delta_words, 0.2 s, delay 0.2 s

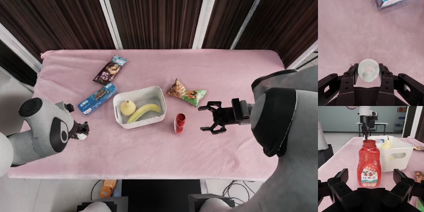R 166 748 263, -98 21 -2, -3 -1 100, 84. L -382 795 206, 2 100 0, 92 -2 39, 36. Camera 864, -2 92 40, 100 3 0

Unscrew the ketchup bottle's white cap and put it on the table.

R left 1 up 10 near 4 tipnear 1 ccw 1 open 1 L left 8 down 50 away 7 cw 1 tipleft 1 close 36
